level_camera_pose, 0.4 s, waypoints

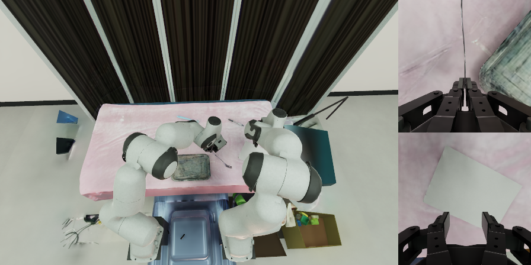R 378 1049 559, -1 100 0, 100 1 -4, 42. L 77 1146 576, -1 100 -2, -75 -2 -66, 3. Camera 1213, 0 85 53, 100 0 0
R594762390499600500600501496042 L519786394499600498425498434003

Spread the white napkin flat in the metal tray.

R578785404500600500590500456028 L494783385500600500487500401000
